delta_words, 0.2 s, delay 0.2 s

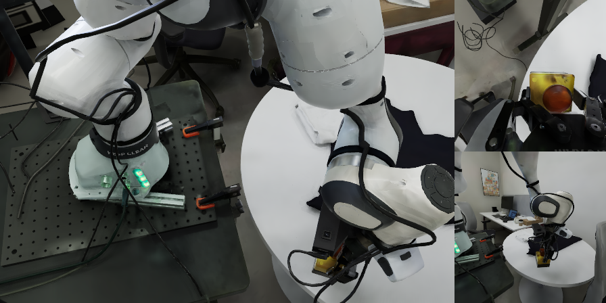R 225 802 287, -20 98 8, 34 0 94, 75. Camera 920, 0 82 57, 100 0 0

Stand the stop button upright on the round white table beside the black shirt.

R right 32 down 42 away 9 tipnear 1 ccw 1 close 40
